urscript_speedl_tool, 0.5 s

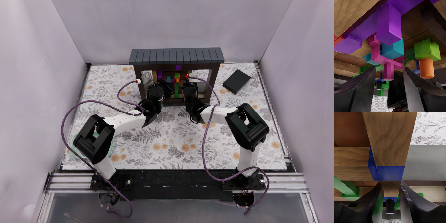R 92 825 636, -2 24 97, 100 1 2, 20. L -11 751 603, 18 17 97, 69 -72 0, 38. Camera 949, -2 86 51, 100 2 0

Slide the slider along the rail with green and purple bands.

speedl(in_tool([0.000, 0.000, 0.000, 0.00, 0.00, 0.00]), a=5) # right
rq_move(255) # right
speedl(in_tool([0.002, 0.001, 0.001, -0.01, 0.00, 0.00]), a=5) # left
rq_move(255) # left
